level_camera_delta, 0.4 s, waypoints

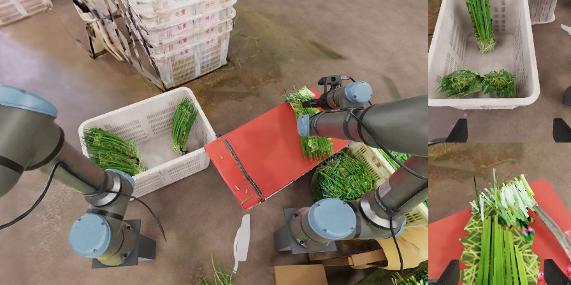R 434 872 668, -8 85 52, 99 1 13, 88. L -716 721 374, 51 82 24, 42 0 -91, 88. Camera 1387, -2 88 48, 100 2 0

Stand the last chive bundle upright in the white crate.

R491589562501500499500 L500500500500500500500
